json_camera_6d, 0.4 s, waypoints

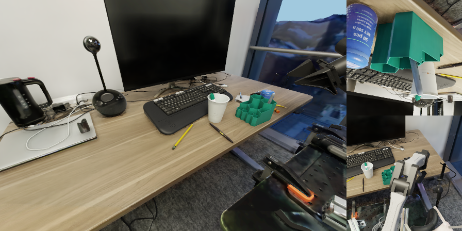R 447 -141 514, -68 43 59, -28 59 -76, 74. Camera 359, -2 -85 -53
{"arm": {"position": [0.447, -0.141, 0.514], "rotation": [0.677, 0.679, 0.284, -0.277, 0.592, -0.757], "gripper": 0.074}}

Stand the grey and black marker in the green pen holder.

{"done": true}
